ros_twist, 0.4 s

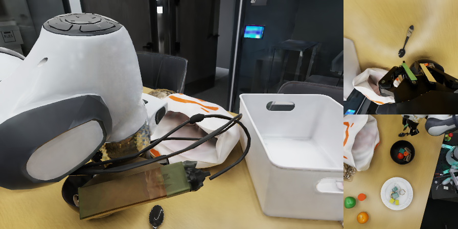R 382 -143 107, 29 10 -95, -57 82 -8, 34. Camera 109 -335 447, 82 34 -45, 37 -93 -3

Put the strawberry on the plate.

twist: {linear: {x: 0.033, y: 0.085, z: 0.010}, angular: {x: -0.19, y: 0.12, z: 0.64}}
gripper: {position: 0.043}
